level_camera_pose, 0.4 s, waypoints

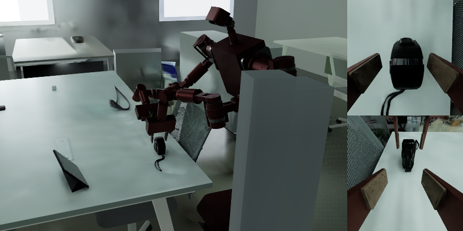R -110 747 1884, 29 53 -80, -94 0 -35, 49. L -77 768 1752, -12 92 36, 94 -1 33, 67. Camera 844, 0 34 94, 100 0 0
R472687721529553420406500465049 L481692688488592536594499533067

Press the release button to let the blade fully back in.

R473687721529553420406500465050 L481687688488592536594499533068
